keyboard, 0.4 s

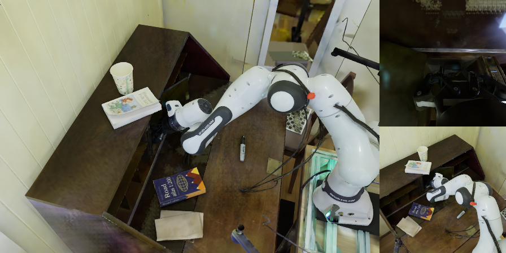R -174 1107 875, -69 70 18, -25 1 -97, 66. Camera 1137, 0 77 64, 100 0 0

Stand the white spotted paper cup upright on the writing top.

> d54 r48 s15 x1
